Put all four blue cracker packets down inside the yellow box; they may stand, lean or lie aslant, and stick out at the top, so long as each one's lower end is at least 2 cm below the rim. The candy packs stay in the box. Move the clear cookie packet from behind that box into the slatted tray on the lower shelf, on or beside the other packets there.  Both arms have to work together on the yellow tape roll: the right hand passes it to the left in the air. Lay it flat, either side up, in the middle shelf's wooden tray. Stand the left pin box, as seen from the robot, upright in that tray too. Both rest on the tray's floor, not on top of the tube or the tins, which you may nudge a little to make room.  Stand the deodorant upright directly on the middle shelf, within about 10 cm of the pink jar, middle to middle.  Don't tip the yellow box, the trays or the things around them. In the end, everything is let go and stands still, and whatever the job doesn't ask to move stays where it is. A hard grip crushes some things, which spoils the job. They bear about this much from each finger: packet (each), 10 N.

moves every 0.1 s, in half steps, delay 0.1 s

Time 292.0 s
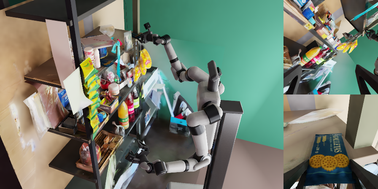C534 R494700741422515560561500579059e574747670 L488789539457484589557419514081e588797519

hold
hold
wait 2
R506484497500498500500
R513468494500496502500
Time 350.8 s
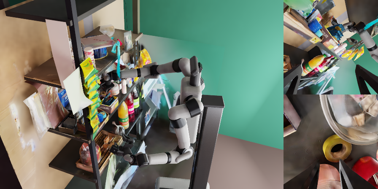C534 R431791682480596520433471568030e526733664 L465789553457484589557419514081e565797533

R492528501
R496518500502498500495
R496506500502498500495
R496498500502500502492
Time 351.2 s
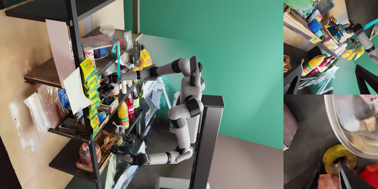C534 R431797682480596520433472568026e525736663 L465789553457484589557419514081e565797533

R496498500500500502492
R496496500500500502492
R496496502502500502492
R496496500502500502495
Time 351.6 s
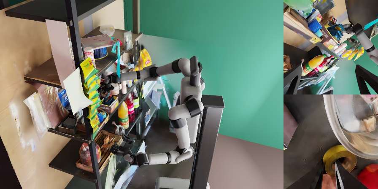C534 R431797682480596521433471568018e525736663 L465789553457484589557419514081e565797533

R498496498500500500495
R498498500500500500506
hold
hold
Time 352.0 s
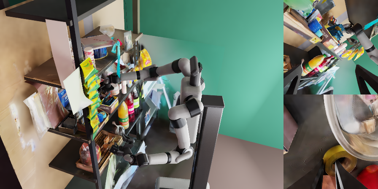C534 R430797682480596521433471568017e525736662 L465789553457484589557419514081e565797533

hold
R502480500
R502460500
R511434495
R521418491
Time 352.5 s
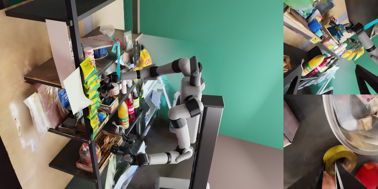C534 R431795682480596521432471568017e525735663 L465789553457484589557419514081e565797533

R533422488498492500500
R543430489496486498500
R564448480488472497500
R579456471480460498500
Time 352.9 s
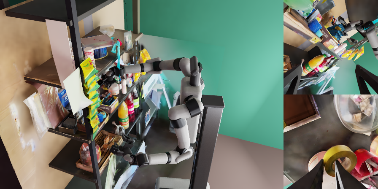C534 R437778677477596516427472562017e534727673 L465789553457484589557419514081e565797533

R594466459470454501500
R607484449464454502500
R607500435456458505500
R602512424450464506500
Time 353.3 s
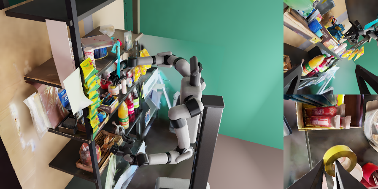C534 R454768664472595484410480539017e554723688 L465789553457484589557419514081e565797533

R593526415446472506500e588466528
R588534405444476506500e570454516
R575534401443486509500
R564534394439492509500
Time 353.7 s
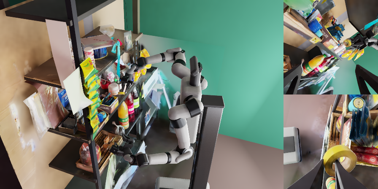C534 R470770644472577442405484526017e570719694 L465789553457484589557419514081e565797533

R553540387437498509500
R543542382437502511500
R530540376435506514500
R521536369433510514500
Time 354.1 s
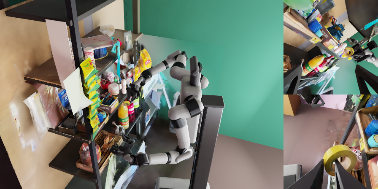C534 R479778622466542416406486531017e573728694 L465789553457484589557419514081e565797533

R509536368433516514500
R495532370435522516500
R477530374437528515500e510696380
R469522373437530515500e506680344
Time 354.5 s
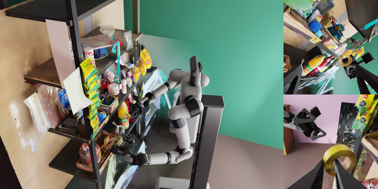C534 R480785600455504411411491544017e574760687 L465789553457484589557419514081e565797533

R454514379442536517500
R444508384446540516500
R450494399457530511500
R452478419471522507500
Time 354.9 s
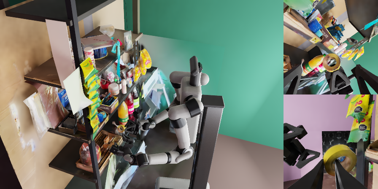C534 R471794574435464433427504568017e573792650 L465789553457484589557419514081e565797533

R462464448485512508500
R472466465492504503500
R488482483
R497494490
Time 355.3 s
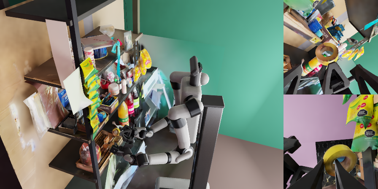C534 R464789564432455442432509573017e569795633 L465789553456484589557419514081e565797533

R501498494
R502498496
R500498496
R500498496
R500498496
hold
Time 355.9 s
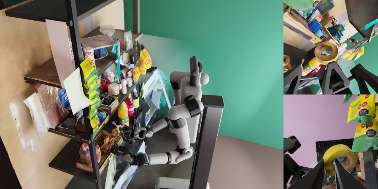C534 R464789563432455442432509573017e568795633 L465789553456484589557419514081e565797533

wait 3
L492500515
L482500532498498502500
L479498543498498502495
L476494539498498502495
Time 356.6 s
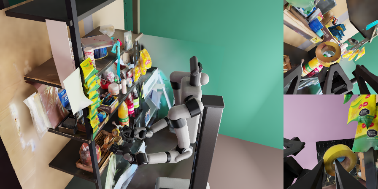C534 R464789563432455442432509572017e568795633 L464791557456484588556419514079e564797535

L478490535498500502494
L480490533
L481492526
L483494524
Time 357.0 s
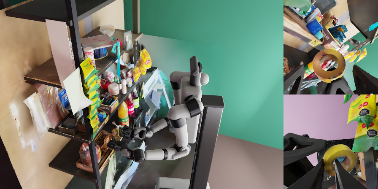C534 R464789563432455442432509572017e568795633 L460790564456485589557419514072e562797539

L489496513500498500495
L494496505500498500495
L498500500498498500492
L498500500498498500492
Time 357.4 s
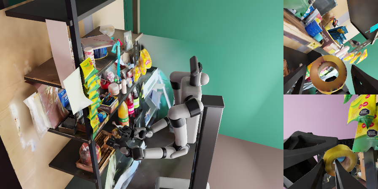C534 R464789563432455442432509572017e568795633 L458789567456484588557419514066e560797541

L498500498498500500492
L498500498498500500492e501498492
L500500500500500500492
L500496500500500502492
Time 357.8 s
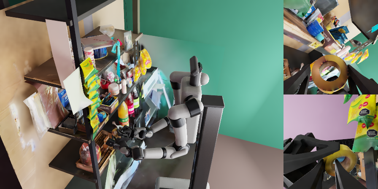C534 R464789563432455442432509572017e568795633 L458789567456485588557419515053e560797541

L500498502500500502492
L500498500500500500492
L500498500500500500495
L500500500500500500495
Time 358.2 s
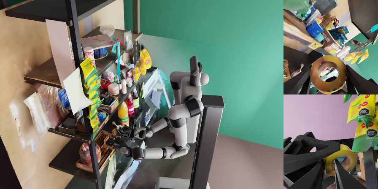C534 R464789563432455442432509573017e568795633 L458789567456485588557420515049e560797541

L500500500500500500506
hold
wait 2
R502498500500500500514
R500498500500500500509
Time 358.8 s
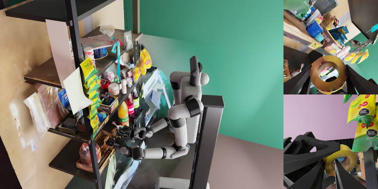C534 R464789563432455442432509573019e568795633 L458789567456485588558420515049e561797540

hold
hold
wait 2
R512510519 L497496494
R522522538 L493492489
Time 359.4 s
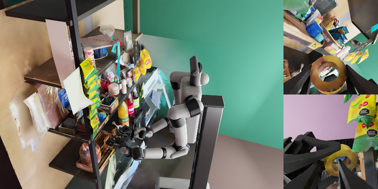C534 R464789563432455442432509573026e568795633 L458789567456485588558420515049e561797540

R528528551504500502500 L489492489500498498500
R527534557508502503500 L487494491496496496500
R529528575519504510500 L482502500486490485500
R531530593530504513500 L476506505475484479500
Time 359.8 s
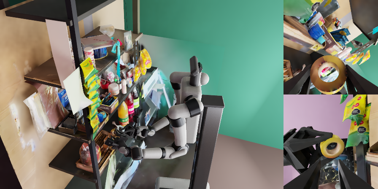C534 R469794573433456440432504573026e573795640 L456789566453489588555419519049e558797541

R534534605536506516500 L471504513460480480500
R536538607538506516500 L470508520450478484500
R536538607538506516500 L479508529445484494500
R537536609536506516500 L487510526440488501500e499498490
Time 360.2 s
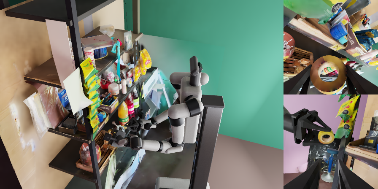C534 R475799591435463434435482574026e578792653 L451791568443517580541421546049e554796547

R533532599532506514500 L493514523437490509500e508500467
R530530587530506513500 L495508523438494517500
R521522562521504510500 L491506523440492521500
R513516545515504506500 L484506522440490523500
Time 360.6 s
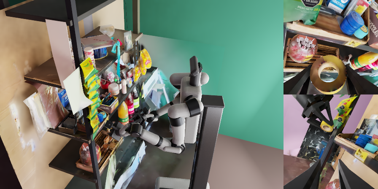C534 R481806612436472428442456569026e583786664 L449793576435547560541456580049e555796543

R507508523506502503500 L469496528445482528500
R503502510 L451484530450474534500e478488501
R500500504 L435480528469466530500e471490544
R500498504 L426476523487460524500
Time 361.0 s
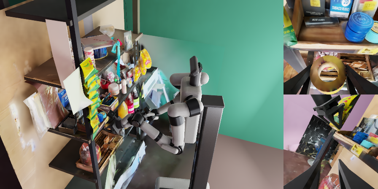C534 R483807616436474428444451567026e584785666 L442792583418548531533495594049e553795543

R500498504 L437474513498466516500
R498498504 L455472515503478512500
L476484501501488508500e497494547
L490494499e505498530
